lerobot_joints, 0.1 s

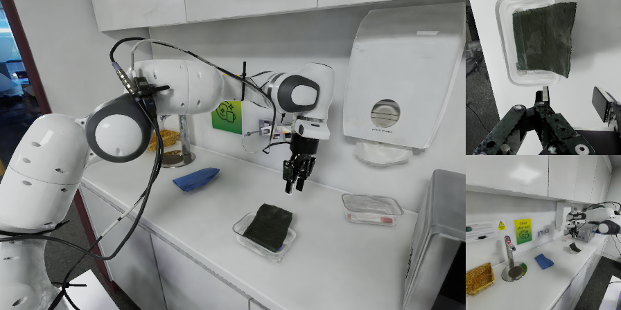R joints -10 34 -16 -65 6 86 69, 614 -241 173, -23 2 -97, 97 -6 -23, 53. Camera 48 -543 578, 65 63 -42, 68 -73 -4
{"j1.pos": -10.0, "j2.pos": 34.3, "j3.pos": -15.8, "j4.pos": -65.3, "j5.pos": 5.7, "j6.pos": 85.9, "j7.pos": 69.2, "grip.pos": 61}

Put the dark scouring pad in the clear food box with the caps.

{"j1.pos": -10.1, "j2.pos": 34.8, "j3.pos": -15.9, "j4.pos": -64.7, "j5.pos": 5.8, "j6.pos": 85.5, "j7.pos": 69.1, "grip.pos": 60}
